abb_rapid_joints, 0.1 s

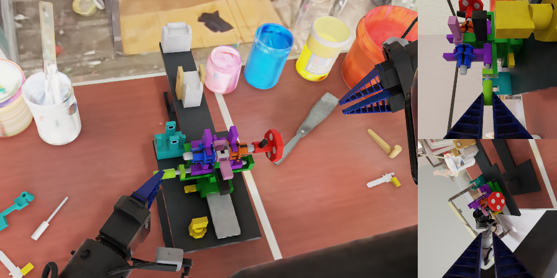R joints -38 -84 34 -90 -144 71 -60, 356 -207 342, 9 82 -57, -49 -46 -74, 18. L joints 10 29 -17 -97 147 35 -50, 361 100 197, 69 -72 -1, -1 0 -100, 15. Camera 38 198 856, 49 -26 -83, -28 -95 14
T_ROB_R: MoveAbsJ [-38.1,-83.7,33.8,-90.2,-143.7,70.5,-59.6], vmax, fine, tool0;
T_ROB_R: g_MoveTo 18.4;
T_ROB_L: MoveAbsJ [10.4,28.9,-17.2,-96.5,147.2,34.8,-49.5], vmax, fine, tool0;
T_ROB_L: g_MoveTo 14.9;

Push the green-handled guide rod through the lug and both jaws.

T_ROB_R: g_MoveTo 18.5;
T_ROB_L: MoveAbsJ [10.2,28.3,-17.8,-96.7,146.8,34.2,-49.2], vmax, fine, tool0;
T_ROB_L: g_MoveTo 11.7;
